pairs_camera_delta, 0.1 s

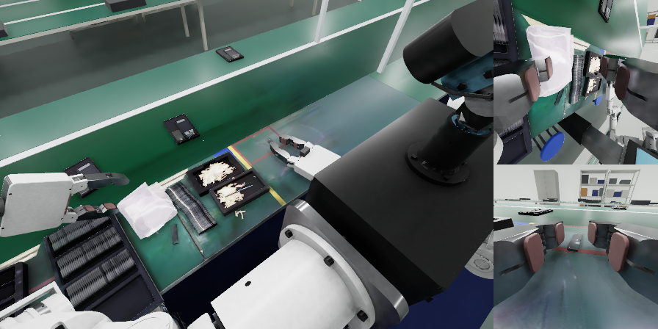R 138 -103 1132, -69 -46 56, 72 -54 44, 53. L -421 97 812, 51 0 86, 45 -85 -27, 101. Camera 832, -1 -64 -76

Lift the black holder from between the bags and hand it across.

R: position x=+0 y=+1 z=+2 rotation rx=+0.0 ry=+0.0 rz=+0.0 grip=+2 | L: position x=+1 y=+5 z=+2 rotation rx=-0.4 ry=+0.2 rz=-0.3 grip=-1
